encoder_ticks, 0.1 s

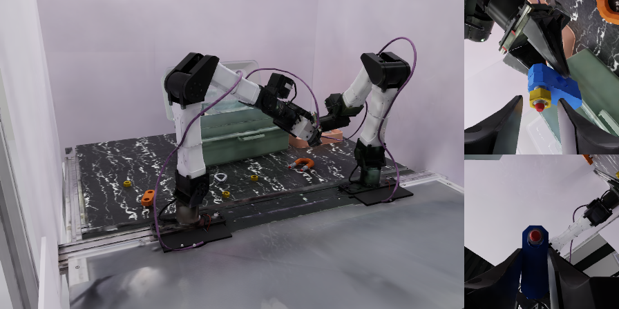R joints -8 79 29 -4 -75 83, 241 -162 154, 28 93 -22, -73 5 -68, 26. L joints -72 88 59 -1 -2 102, 186 -126 199, 31 -81 -50, 5 54 -84, 36. Camera -919 553 583, 86 -35 -37, -38 -93 0
1961,2945,2373,2008,1198,2989,26,1234,3046,2715,2037,2023,3214,36

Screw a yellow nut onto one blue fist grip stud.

1961,2945,2373,2008,1198,2989,0,1234,2944,2672,1967,2001,3210,38
